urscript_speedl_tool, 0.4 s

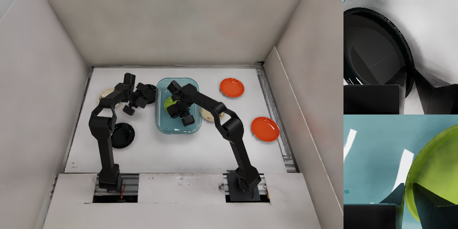R 56 912 515, -4 99 10, -36 -11 93, 9. L -187 929 609, 21 92 34, -51 40 -77, 8. Camera 948, 0 87 49, 100 0 0

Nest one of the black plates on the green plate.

speedl(in_tool([0.001, -0.003, 0.003, 0.03, 0.00, 0.00]), a=5) # right
rq_move(192) # right
speedl(in_tool([0.003, -0.002, 0.001, 0.00, 0.00, -0.01]), a=5) # left
rq_move(255) # left
